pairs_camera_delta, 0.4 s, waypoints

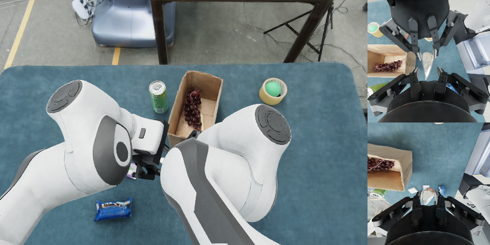R -4 107 656, -42 32 85, -8 92 -39, 35. L -57 99 660, 40 43 81, -22 90 -37, 52. Camera 871, 0 -39 -92

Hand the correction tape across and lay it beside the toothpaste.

R: position x=+0 y=+0 z=+1 rotation rx=+0.1 ry=+0.0 rz=+0.0 grip=-35 | L: position x=+5 y=-2 z=+3 rotation rx=-0.7 ry=+0.8 rz=-0.8 grip=-51
